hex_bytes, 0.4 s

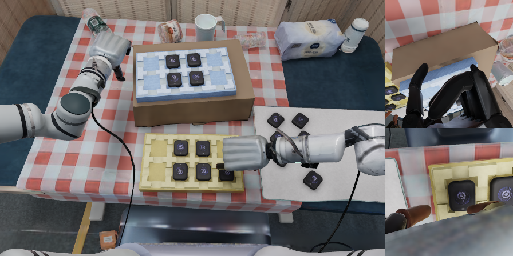R 131 660 267, 0 100 0, -100 0 10, 48, tips -5 88 130, -13 126 157, -17 76 90, -33 82 79, -47 83 64. L -186 582 543, 41 89 21, 9 -27 96, 74, tips 30 82 134, 44 144 144, 33 86 79, 49 84 69, 60 88 52. Camera 723, 2 87 50, 100 -2 0

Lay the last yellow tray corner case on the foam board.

83A88781A80180976F78D8008008008008008008008008008008008008008008008008008008008008003F7800800800800800800800800800800800800800800800
